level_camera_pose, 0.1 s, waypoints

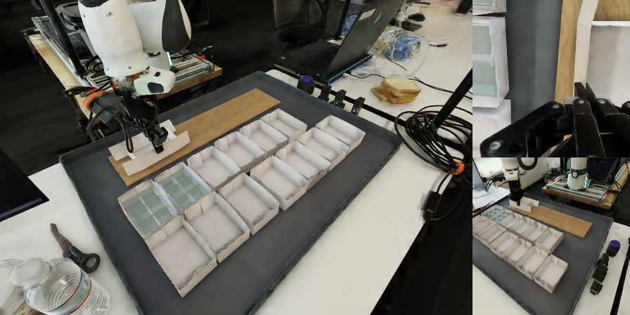R -208 430 451, 7 99 -8, -70 11 71, 2. Camera 469, 0 72 70, 100 -1 0
R448608363507599492430511571002

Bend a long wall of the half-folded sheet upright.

R450609361505600495431508572003
